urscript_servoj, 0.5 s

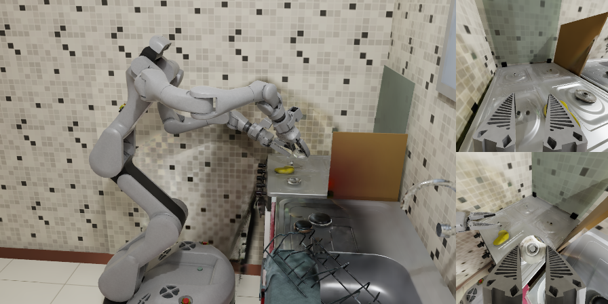R joints 34 -50 -84 -101 92 -52 -5, 632 -16 187, 41 49 -77, 75 -66 -2, 68. L joints 68 17 -15 -121 -11 38 -24, 595 287 77, 88 -24 -41, -27 -96 0, 84. Base. Camera 537 -1796 825, -12 93 -34, 99 13 0
servoj([0.5994, -0.8640, -1.4685, -1.7707, 1.5998, -0.9152, -0.0880]) # right
rq_move(110) # right
servoj([1.1859, 0.2888, -0.2634, -2.1091, -0.1867, 0.6622, -0.4198]) # left
rq_move(76) # left
set_base([0.000, 0.000, 0.0000])

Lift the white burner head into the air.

servoj([0.6170, -0.8439, -1.4599, -1.7874, 1.5592, -0.8919, -0.0405]) # right
rq_move(122) # right
rq_move(75) # left
set_base([0.000, 0.000, 0.0001])
